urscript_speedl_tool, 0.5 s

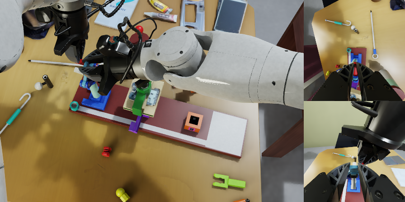R -148 645 371, -84 49 23, 26 0 96, 20. L -179 674 410, -8 97 -24, 26 25 93, 12. Camera 834, 0 91 41, 100 0 0

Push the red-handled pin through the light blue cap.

speedl(in_tool([0.000, 0.000, 0.000, 0.00, 0.00, 0.00]), a=5) # right
rq_move(255) # right
speedl(in_tool([-0.007, 0.000, 0.000, 0.00, 0.00, 0.00]), a=5) # left
rq_move(255) # left
